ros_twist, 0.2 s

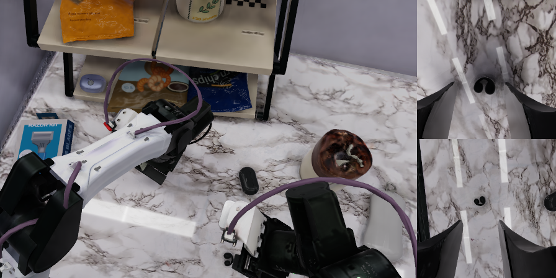R 229 -59 150, 1 69 -72, 100 -5 -3, 46. L 384 167 17, 10 42 -90, 97 -23 0, 58. Camera 156 -5 777, 38 10 -92, 25 -97 0

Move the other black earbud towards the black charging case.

right_twist: {linear: {x: 0.000, y: 0.000, z: 0.000}, angular: {x: 0.00, y: 0.00, z: 0.00}}
right_gripper: {position: 0.046}
left_twist: {linear: {x: 0.000, y: 0.000, z: 0.014}, angular: {x: 0.00, y: -0.01, z: -0.01}}
left_gripper: {position: 0.053}
